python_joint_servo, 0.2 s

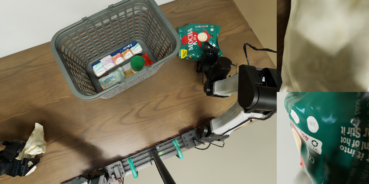R joints -29 110 25 62 -9 86, 371 -427 62, 87 -30 -40, -39 12 -91, 104. L joints 60 122 86 -61 10 96, 200 548 35, 8 -19 -98, -58 -81 11, 100. Camera 157 25 776, 19 -9 -98, -36 -93 1
right.servo_j([-0.498, 1.928, 0.431, 1.076, -0.166, 1.500])
right.gripper.move(0.104)
left.servo_j([1.042, 2.126, 1.492, -1.062, 0.171, 1.674])
left.gripper.move(0.100)

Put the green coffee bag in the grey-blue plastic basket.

right.servo_j([-0.479, 1.968, 0.476, 1.070, -0.136, 1.522])
right.gripper.move(0.105)
left.servo_j([1.015, 2.003, 1.529, -1.129, 0.206, 1.599])
left.gripper.move(0.096)
